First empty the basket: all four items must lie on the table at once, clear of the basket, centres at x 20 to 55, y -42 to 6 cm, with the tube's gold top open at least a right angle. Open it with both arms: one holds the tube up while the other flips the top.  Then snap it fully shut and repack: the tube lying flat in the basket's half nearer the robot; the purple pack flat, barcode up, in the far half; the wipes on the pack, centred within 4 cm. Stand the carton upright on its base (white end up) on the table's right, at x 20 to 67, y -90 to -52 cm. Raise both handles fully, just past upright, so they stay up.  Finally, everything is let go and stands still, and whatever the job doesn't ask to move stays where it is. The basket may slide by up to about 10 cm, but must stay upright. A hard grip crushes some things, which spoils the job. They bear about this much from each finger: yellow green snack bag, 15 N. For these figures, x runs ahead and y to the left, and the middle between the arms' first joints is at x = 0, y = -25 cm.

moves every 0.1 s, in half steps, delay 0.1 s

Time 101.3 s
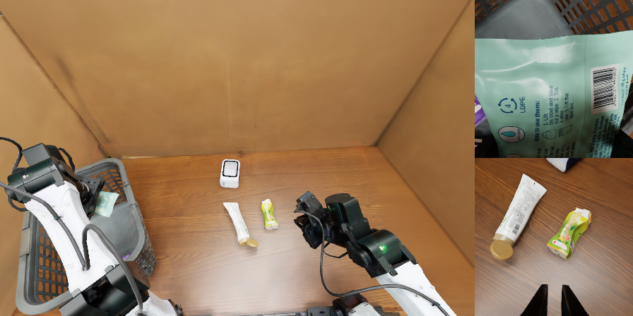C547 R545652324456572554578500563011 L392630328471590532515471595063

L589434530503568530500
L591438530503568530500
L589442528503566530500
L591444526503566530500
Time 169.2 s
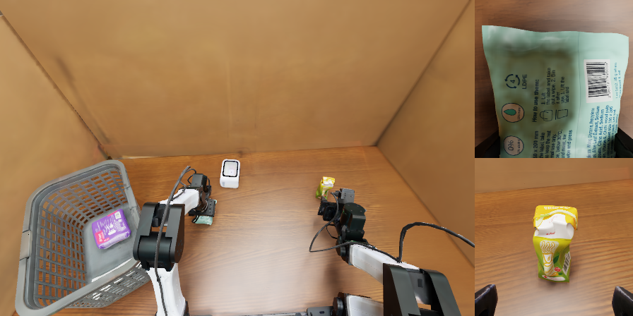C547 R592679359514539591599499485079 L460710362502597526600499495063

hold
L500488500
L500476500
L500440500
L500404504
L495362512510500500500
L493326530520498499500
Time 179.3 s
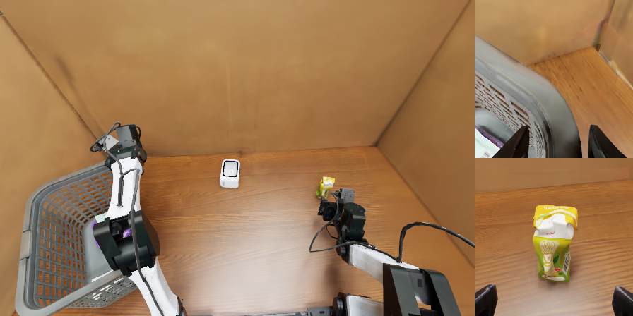C547 R592679359514539591599499485079 L380642376422554532538500592038

L507518486498500498495
L509518486496502496495
L511518488496504494490
L510518490496504494490
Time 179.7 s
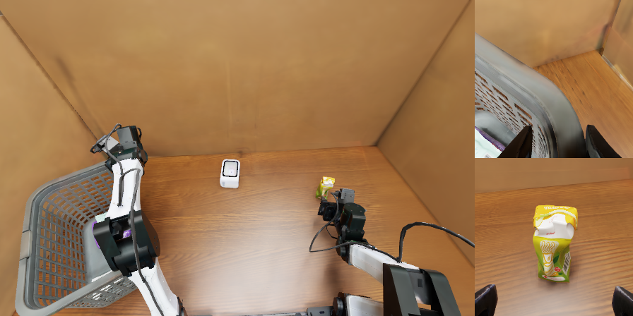C547 R592679359514539591599499485079 L380642376420552531536501593032

L510520490496504494490
L512520493496506494490
L510520494496504494490
L508522492496504494490
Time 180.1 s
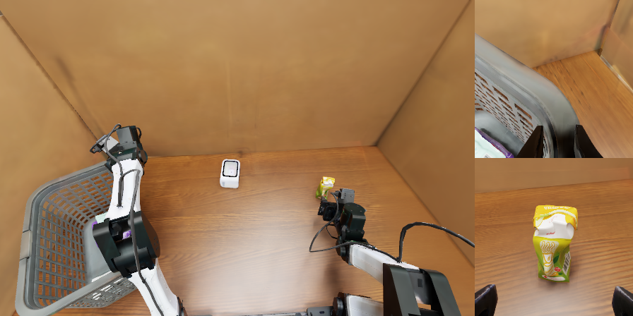C547 R592679359514539591599499485079 L380642376421552532537499593018

L504522492494502496492
L504522492494500496495
L504522492494500496495
L504522492494500496505
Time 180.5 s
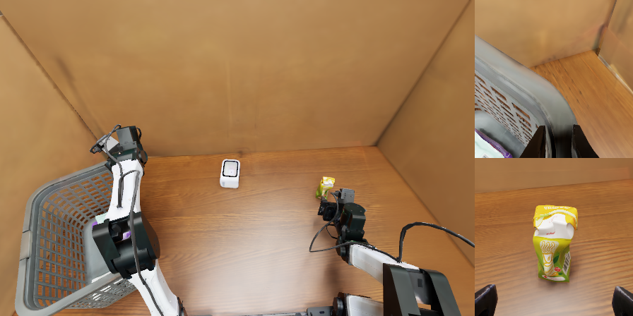C547 R592679359514539591599499485079 L381642375421552533538499593016

L502522492494500496500
L502522494494500496500
L502522494494500496500
L502522494494500496500
L502522494494500496500
L502520494494500496500
L502520494496500496500
L502520496
L502522494494500496500
L500502492502500500500
L498480494508500504500
L498464490519500513500
L501450488531500519500
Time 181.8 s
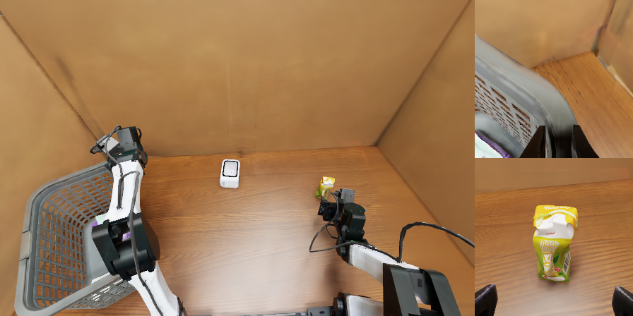C547 R592679359514539591599499485079 L381641375420550534538497592016

L505438482541500526500
L507436478543500528500
L511438471543500530500
L514442467543498530500
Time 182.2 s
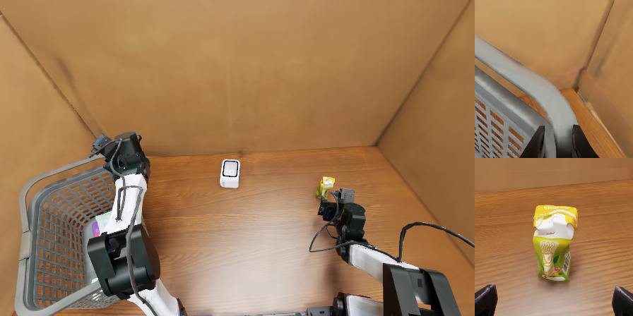C547 R592679359514539591599499485079 L382630373414526545540479589016

L518446463541498530500
L520450459541498530500
L518462463533498526500
L518472467525498521500
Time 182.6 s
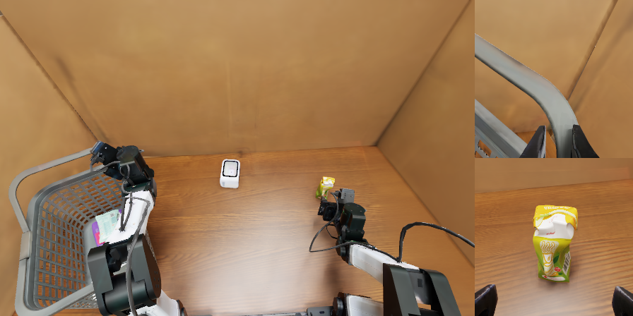C547 R592679359514539591599499485079 L385620368412496548546461580016

L509486478511498513500
L505496486500498506500
L500502490
L500502492
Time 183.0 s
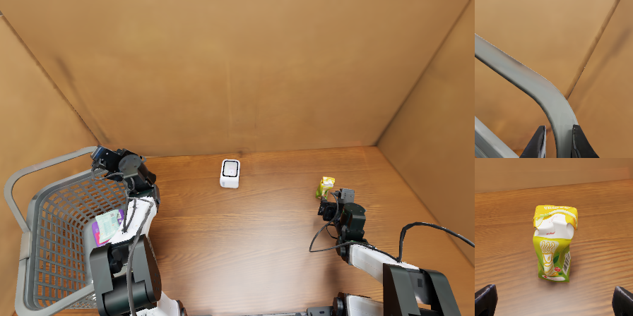C547 R592679359514539591599499485079 L387617366413485547548456575016

L500502492
L500502492
L498502494
L498502494496496502500
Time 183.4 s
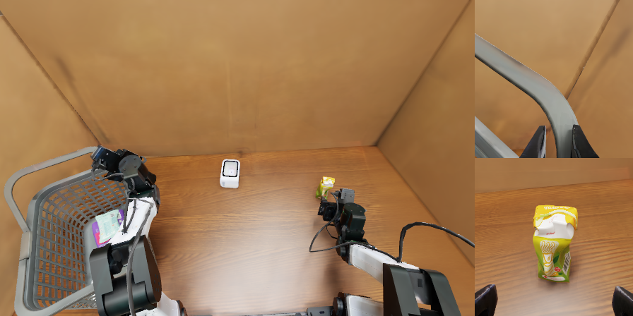C547 R592679359514539591599499485079 L387617365413485547549456575016

L498502494
L498502496
L498502496496498502534
L498502496496498502534
L498492498500498502517
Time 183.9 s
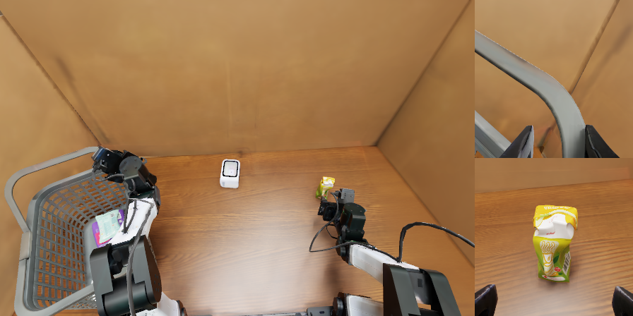C547 R592679359514539591599499485079 L387619365413486547548458577041

L500482500
L500484500
L500484500
L498484502500498498500
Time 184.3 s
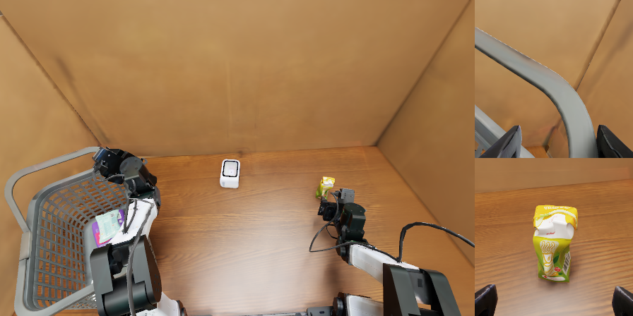C547 R592679359514539591599499485079 L387619364412487546547460578049

L496486502494496498500
L490482502486490495500
L488478501478484493500
L486476501474480493500
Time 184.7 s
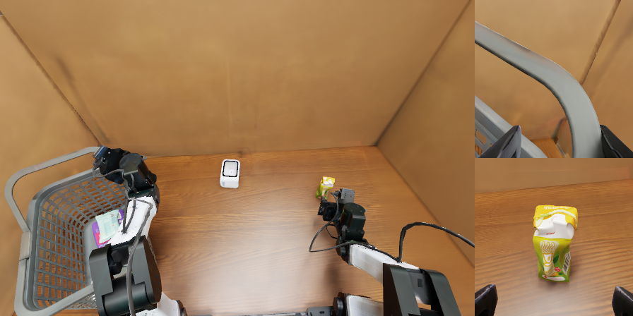C547 R592679359514539591599499485079 L386621365411495545544467583049

L484478501474478495500
L482488505472478495500
L482502509468478492500
L481506511468478492500
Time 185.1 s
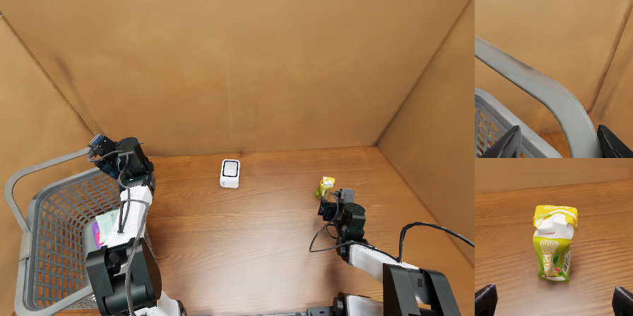C547 R592679359514539591599499485079 L383618365407507536534482592049

L484502509470478493500
L482498507472476493500
L482498509472476493500
L486498509482478495500
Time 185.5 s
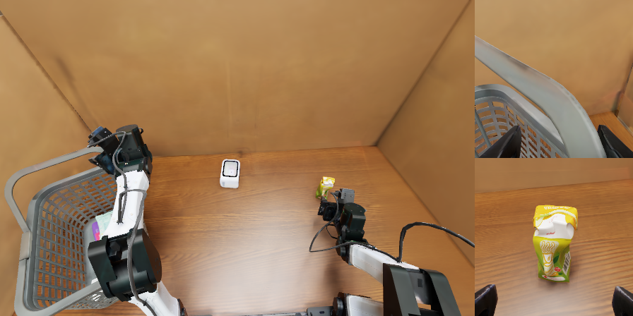C547 R592679359514539591599499485079 L381620366405519523524505597049

L488498509490482498500
L494496496500488500500
L497492486506492502500
L505482470506494496500
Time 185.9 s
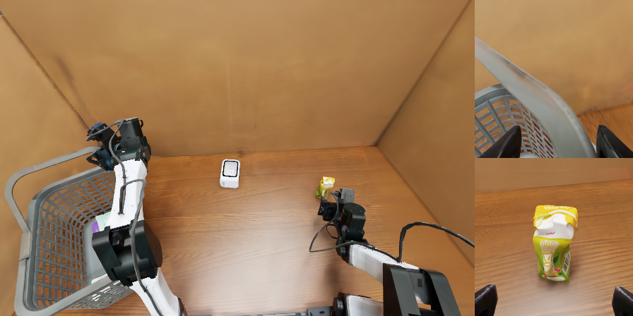C547 R592679359514539591599499485079 L379620366404523514518514597049

L510474456504494490500
L518456449509496486500
L522428451521496487500
L527424445523494485500
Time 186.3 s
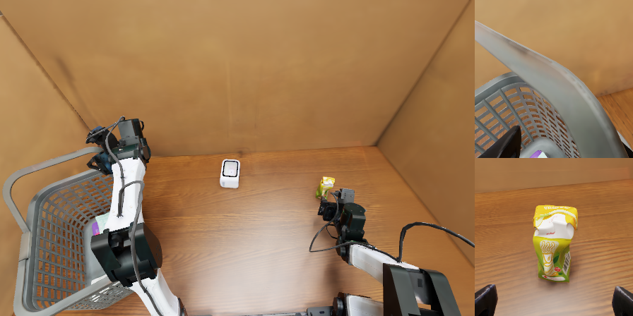C547 R592679359514539591599499485079 L381621360406532511518522596049

L529426445525494485500
L529432447527494485500
L530442449525494487500
L533450447524494491500
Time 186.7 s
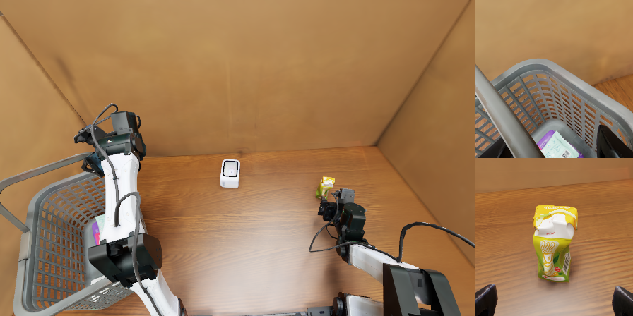C547 R592679359514539591599499485079 L386614352410542509519521596049

L535458448522496495500
L537464444520496497500
L537476440514496499500
L537492440508496498500
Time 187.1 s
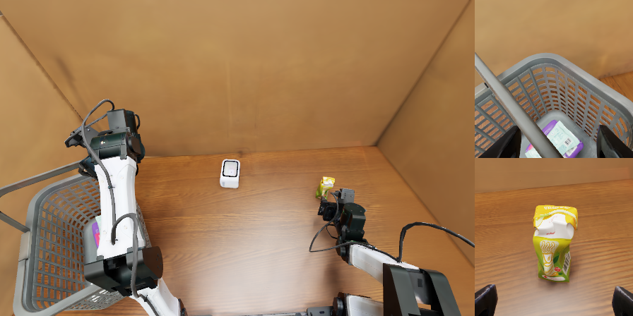C547 R592679359514539591599499485079 L391609343411544511519513597049

L535504442506496496500
L522504461504496498500
L509502476504496500500
L501504488
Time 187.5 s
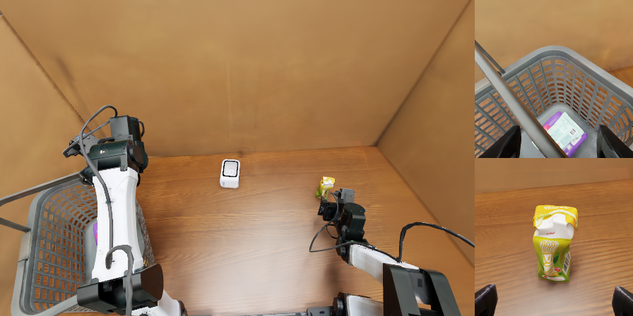C547 R592679359514539591599499485079 L396608336412545513520511597050

L500504490
L500504490
L500504490
L498504492
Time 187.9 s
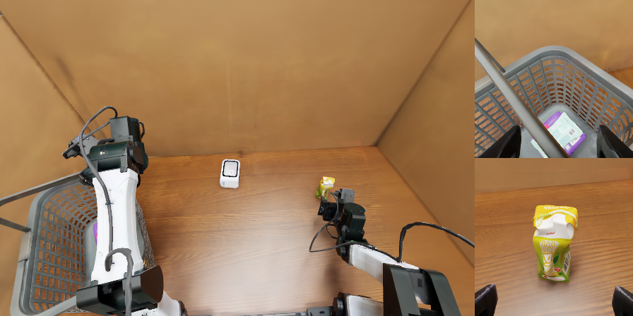C547 R592679359514539591599499485079 L397608336412545513519509598050

L498504494
L498504496
L498502498
L498502500
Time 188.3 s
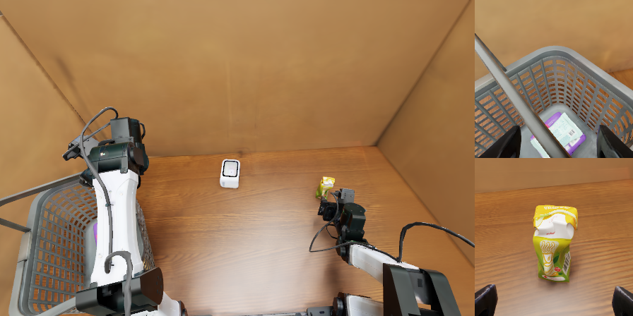C547 R592679359514539591599499485079 L397608335411545512518509598050

L498502500
hold
L500496504508498506500
L500490506517498515500
L504464502521500519500
L512434497521502523500
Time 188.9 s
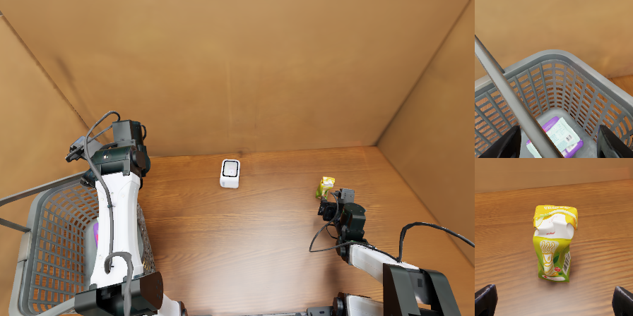C547 R592679359514539591599499485079 L396609336410541513516505599050

L521414471523498519500
L524416449521496513500
L524436415526490497528
L525446391537486488528
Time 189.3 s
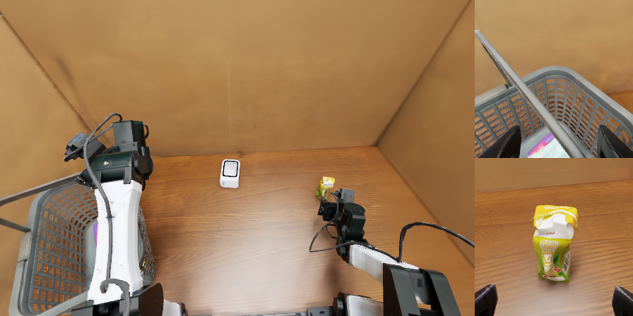C547 R592679359514539591599499485079 L399601331407533513515504599057

L520460379549482484513
L516472377557480483500
L506504382549478480500
L493538390535476478500
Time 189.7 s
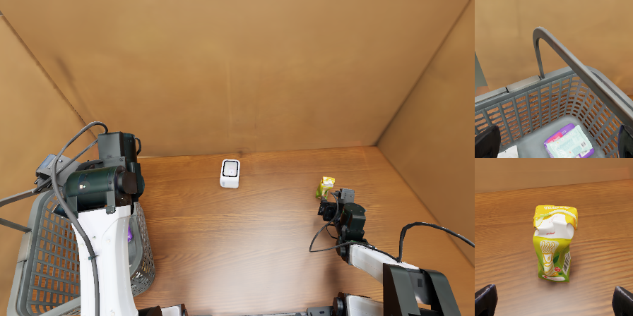C547 R592679359514539591599499485079 L402596309408537509505489599078

L482566407519476473500
L478580419512476469500
L476584425510478468500
L473584429510480468500
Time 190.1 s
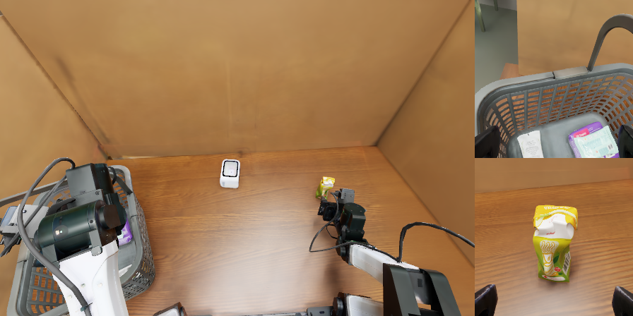C547 R592679359514539591599499485079 L398606288412547494484483597078

L475584427508482466500
L475584429506484464500
L477584443506488464500
L478584455506490464500
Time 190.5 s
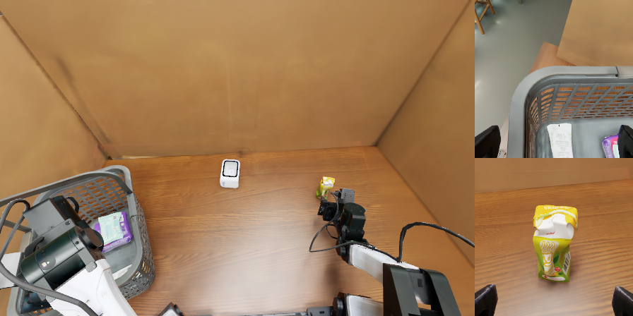C547 R592679359514539591599499485079 L393620271424561477461486591078

L487578481502494466500
L492570502499496470500
L491554514497498474500
L493540512499496476500
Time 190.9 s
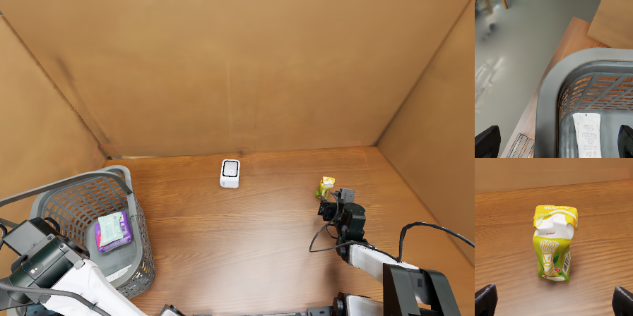C547 R592679359514539591599499485079 L392633265438573469453497588078

L494520510505496486500
L491504512508498496500
L491496512510498500500
L491494512510500502500
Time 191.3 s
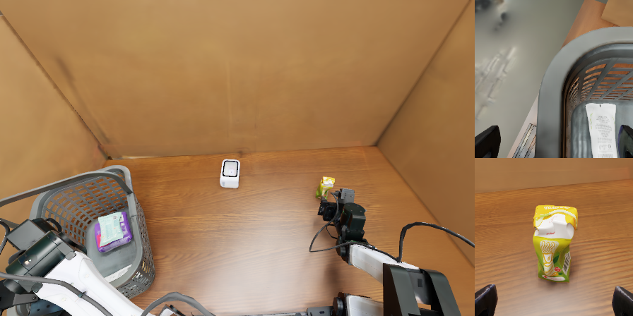C547 R592679359514539591599499485079 L392637264446577466452505587078

L491494512510500502500
L491494512510500502500
L491492512508500502500
L492492510506500504500
L494492508504500504500
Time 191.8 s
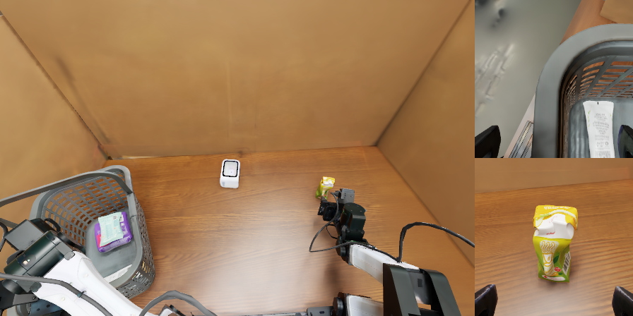C547 R592679359514539591599499485079 L392637265446578468452503588078

L496494504
L498494502
hold
hold
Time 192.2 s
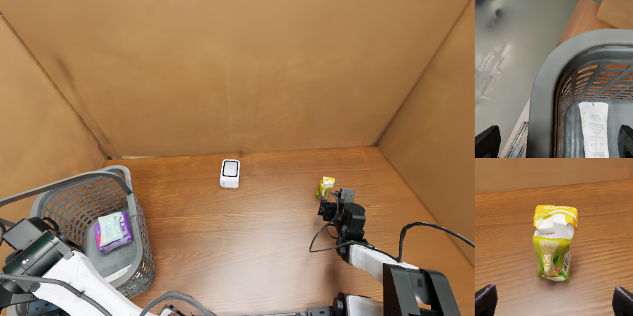C547 R592679359514539591599499485079 L391636266445578469452501587078

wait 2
L492508502
L486516501500504500500
L490538500
L500564494496504492500
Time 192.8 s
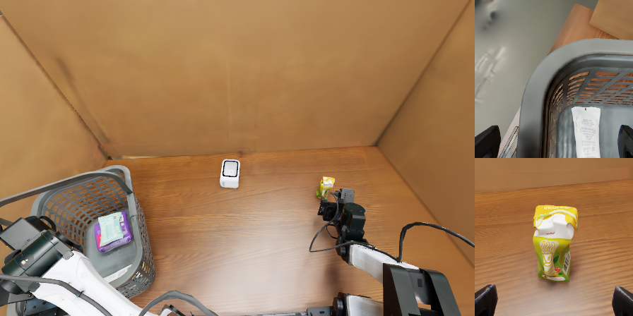C547 R592679359514539591599499485079 L388636267442576470451497587078

L510566492494504490500
L514550491494504492500
L512530497496502494500
L508522502496502496500
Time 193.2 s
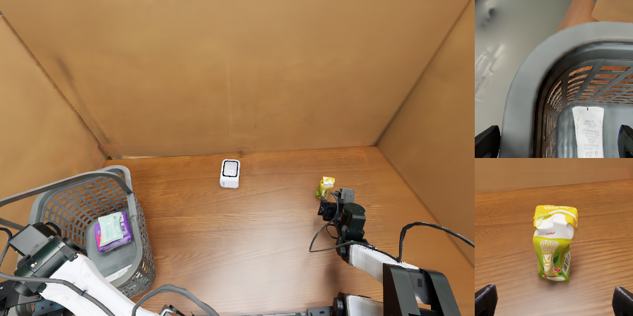C547 R592679359514539591599499485079 L388643267443577470452498588078

L499518514496502496500
L495518522496502496500
L493516520496502496500
L495510518
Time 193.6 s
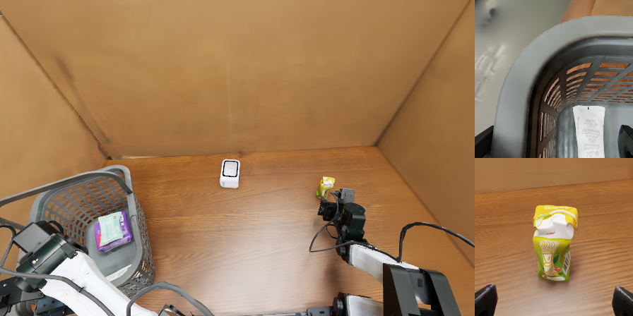C547 R592679359514539591599499485079 L387645268444577469452500588078

L499500516
L499492514
L499478514
L499466514
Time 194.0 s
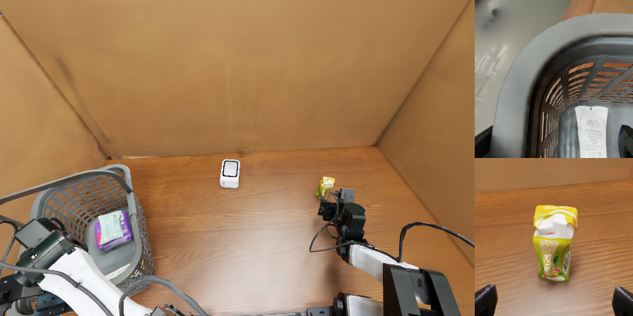C547 R592679359514539591599499485079 L386644269445577468452501587078

L497448520508502504500
L495434524516502507500
L493420530527502513500
L490416534537504518500
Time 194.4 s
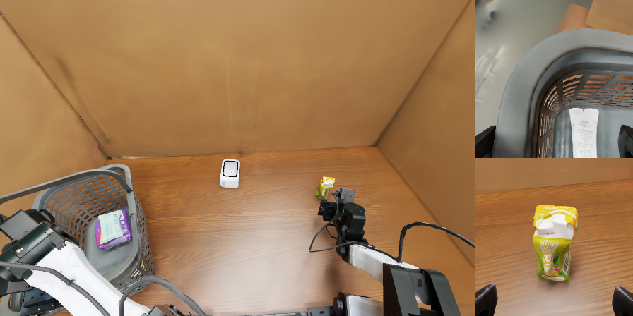C547 R592679359514539591599499485079 L385634271442576471451496587078

L490418540541504516500
L490424544543504514500
L486430547541504512500
L484438551540504510500
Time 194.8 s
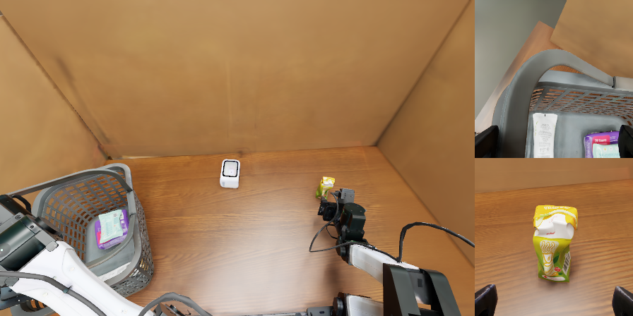C547 R592679359514539591599499485079 L382617276431571486454472584078

L479448559536504508500
L475456565534504506500
L473466571530504505500
L472472577528504505500
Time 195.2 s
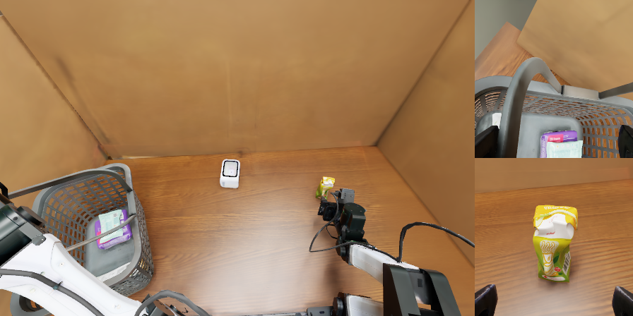C547 R592679359514539591599499485079 L377606283425566499457453577078

L472476579526504505500
L470478577524504507500
L470480575522502507500
L471482573520502505500
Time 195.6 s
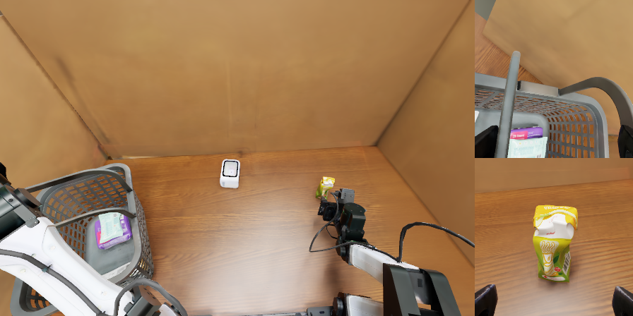C547 R592679359514539591599499485079 L372601295422562508461441571078

L471488571518502505500
L469490571516500505500
L471496569514500505500
L469500569514500507500
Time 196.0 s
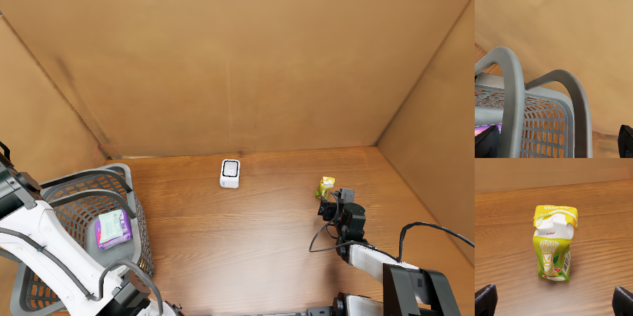C547 R592679359514539591599499485079 L366599307420558515464433565078

L480500543508498504500
L493498524
L503496512
L508496508
